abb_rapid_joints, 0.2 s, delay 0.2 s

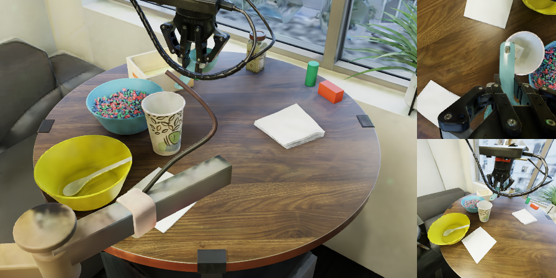R joints 2 27 -3 -67 0 87 -22, 660 0 175, -14 -3 -99, -36 93 3, 23. Camera 145 -543 583, 57 55 -61, 70 -72 0
MoveAbsJ [2.4,27.3,-2.8,-67.0,0.0,87.0,-22.1], vmax, fine, tool0;
g_MoveTo 23.4;

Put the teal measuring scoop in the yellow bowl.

MoveAbsJ [3.3,16.1,-3.6,-83.7,-3.8,87.2,-21.6], vmax, fine, tool0;
g_MoveTo 0.0;
